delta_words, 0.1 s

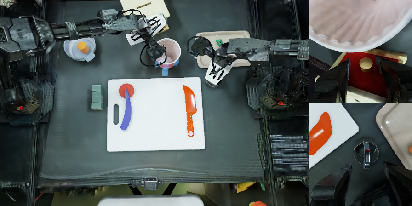R 219 894 286, -2 100 0, 55 1 83, 50. L -6 916 465, 29 91 31, -85 39 -35, 43. Camera 982, 0 98 20, 100 0 0

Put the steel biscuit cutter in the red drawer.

R right 4 down 11 near 1 cw 1 tipright 1 open 1 L left 2 down 3 away 7 ccw 1 open 1
